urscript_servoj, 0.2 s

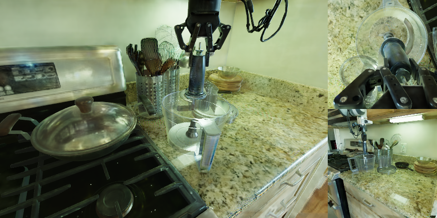R joints 9 7 12 -110 -2 117 50, 550 212 261, 0 0 -100, 47 88 0, 40. Camera 195 503 346, 79 -41 -45, -46 -89 0
servoj([0.1638, 0.1185, 0.2138, -1.9169, -0.0319, 2.0386, 0.8769])
rq_move(139)

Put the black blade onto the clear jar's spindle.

servoj([0.1683, 0.1435, 0.2111, -1.9850, -0.0391, 2.1300, 0.9368])
rq_move(254)
